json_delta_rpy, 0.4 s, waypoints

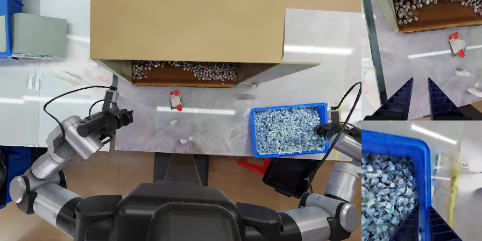R 299 -726 53, 35 -32 -88, 13 -91 39, 16. L 310 234 178, 35 -21 -91, -13 -98 18, 29. Camera 303 7 936, -3 0 -100, 6 -100 0

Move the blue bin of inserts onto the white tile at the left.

{"right": {"position": {"x": 0.4, "y": 13.7, "z": -0.8}, "rotation": {"roll": 2.2, "pitch": 0.5, "yaw": 0.1}, "grip": 0.00}, "left": {"position": {"x": -7.1, "y": -16.0, "z": -1.9}, "rotation": {"roll": -0.3, "pitch": 1.3, "yaw": 0.9}, "grip": 0.27}}
